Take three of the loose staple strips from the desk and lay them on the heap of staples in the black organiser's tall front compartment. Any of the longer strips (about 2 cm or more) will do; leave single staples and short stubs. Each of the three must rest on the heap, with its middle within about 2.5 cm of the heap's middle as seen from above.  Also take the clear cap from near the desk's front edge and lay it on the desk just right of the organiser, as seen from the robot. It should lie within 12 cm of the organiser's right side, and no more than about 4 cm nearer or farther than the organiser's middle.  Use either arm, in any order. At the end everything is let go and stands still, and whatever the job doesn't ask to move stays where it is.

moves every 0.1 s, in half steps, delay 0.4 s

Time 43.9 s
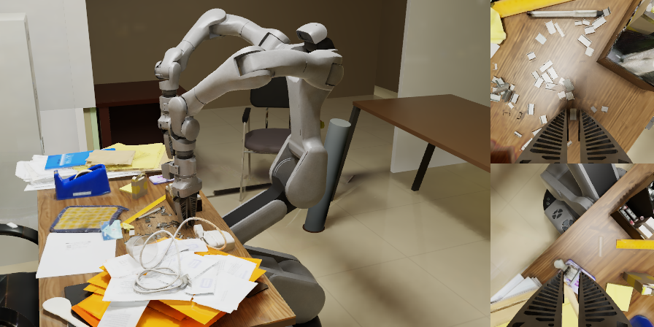C521 R426684755500600501460501408027e470570821 L450710651500600500563499578019e500564633 E500527

hold
hold
hold
L502494501
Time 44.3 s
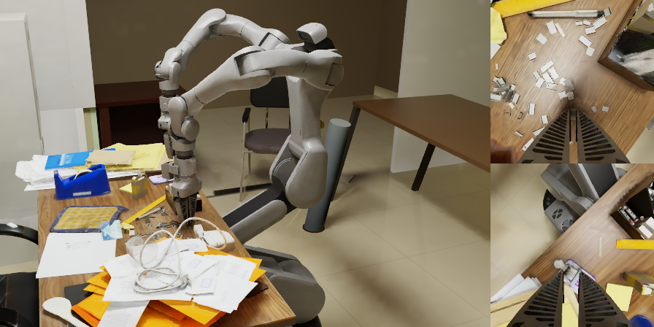C521 R426684755500600501460501408027e470570821 L449710651500600500563500578010e501563633 E500527

L502488501
L500476500
L500468500
L502472501
L502480501
L503488499
L502492501
L502496501
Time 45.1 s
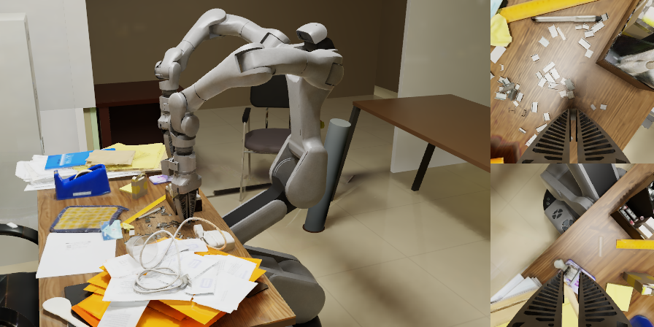C521 R426684755500600501460501408027e470570821 L449705651500600500563500578010e501561632 E500527

L502496501
L502496501
L502496501
hold
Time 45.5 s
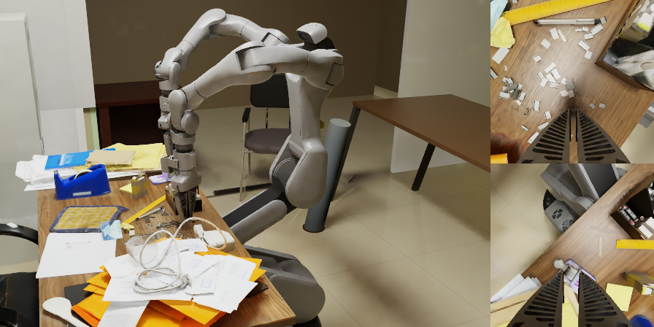C521 R426684755500600501460501408027e470570821 L449704651500600500563500578010e502560632 E500527

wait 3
L502486501
L502472501
L499450502500504500500
L499434504500508500500
L494426504500530500500
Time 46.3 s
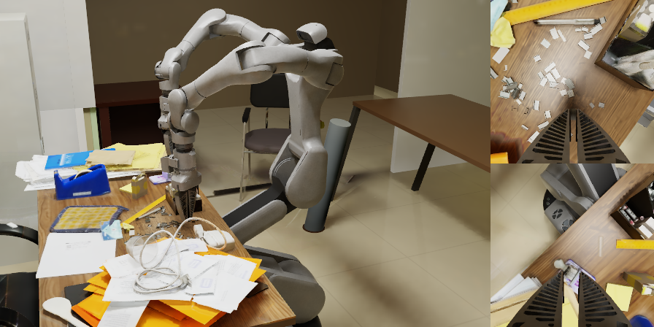C521 R426684755500600501460501408027e470570821 L449703651500600500563499578010e503559632 E500527

L494426506500552500500
L493438521502562501500
L492446531503564499500
L493462540503564499500
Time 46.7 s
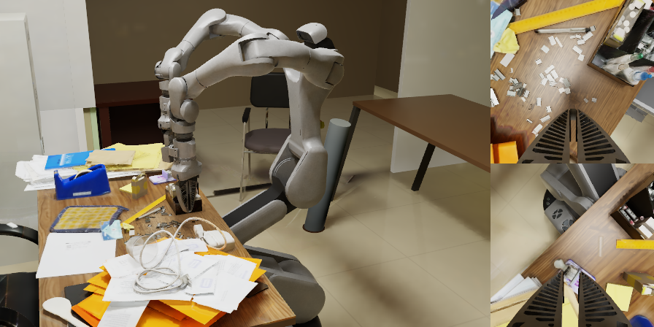C521 R426684755500600501460501408027e470570821 L450692652502600501570498571010e505552633 E500527

L493474546503566499500
L496486549501566498500
L496494549501566498500
L497502547501566496500e485510514
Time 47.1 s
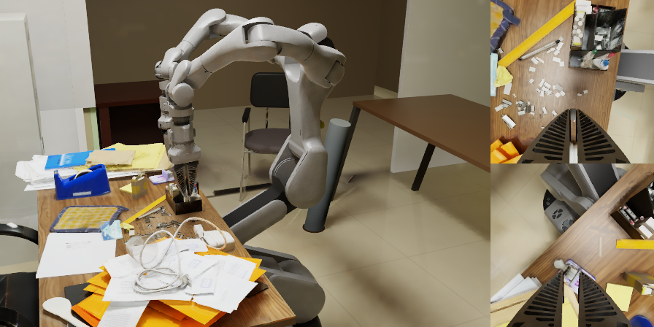C521 R426684755500600501460501408027e470570821 L449681657503600501594497535010e508544637 E500527

L498504546499564496500e483516513
L499510548499564496500
L500510551499564496500
L500508552499566496500
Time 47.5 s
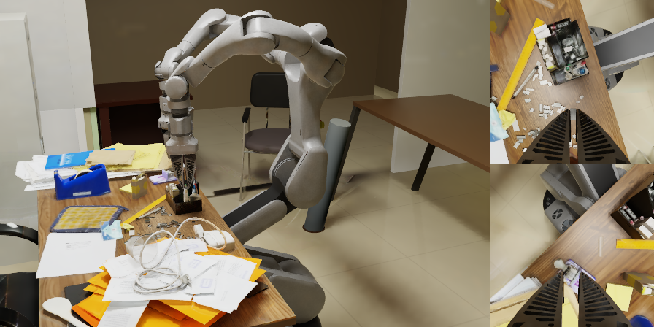C521 R426684755500600501460501408027e470570821 L448679666505600499599495489010e506542642 E500527

L498508552499566496500
L499510554499566496500
L500510557499564496500
L501512559499560497500
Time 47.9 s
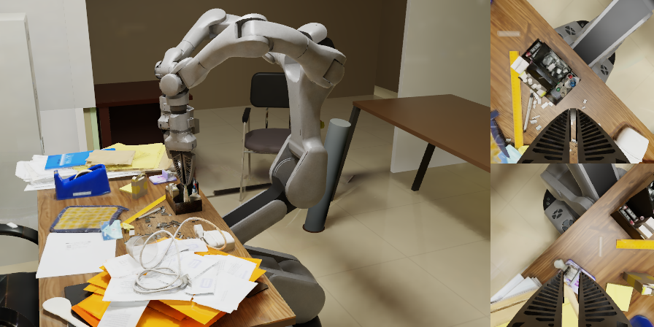C521 R426684755500600501460501408027e470570821 L447680675506600495585492447010e503544646 E500527

L500512557497554497500e481512559
L500510557499538497500e484508562
L496508556498524499500
L496506539498510499500
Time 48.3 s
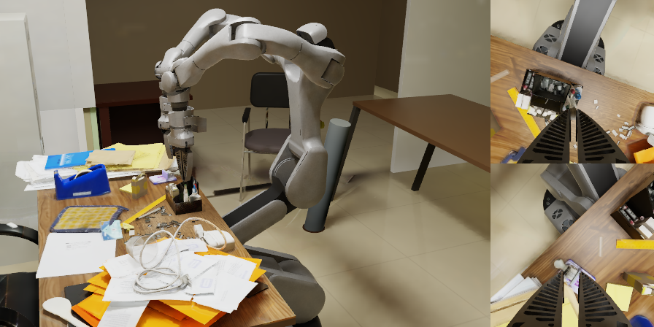C521 R426684755500600501460501408027e470570821 L446681686505600491554490416010e499547654 E500527

L499506527
L502506513
L502504507e500498513
Le501496509
